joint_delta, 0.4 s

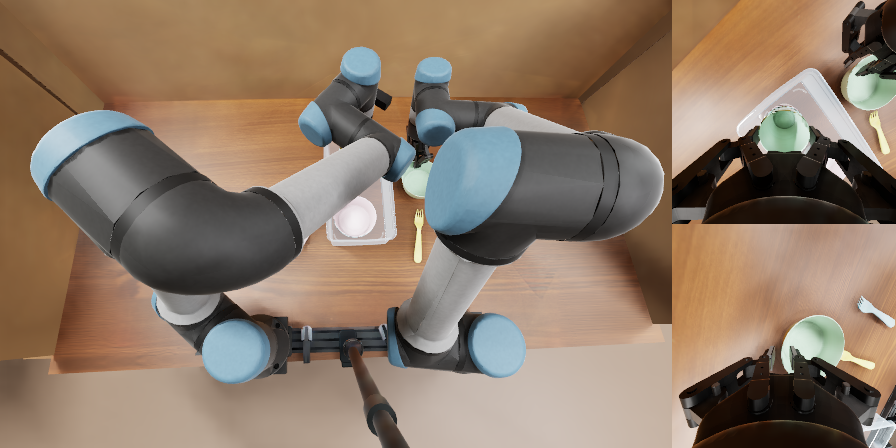R joints -186 -66 110 -122 -95 70, 507 -188 55, -22 -6 -97, -94 -25 23, 24. L joints -220 -72 107 -125 -90 -2, 508 0 134, 0 1 -100, -61 -79 0, 73. Camera 40 55 918, 30 0 -95, -2 -100 0

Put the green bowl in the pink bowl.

R500482493525500498476 L500508511481500500512
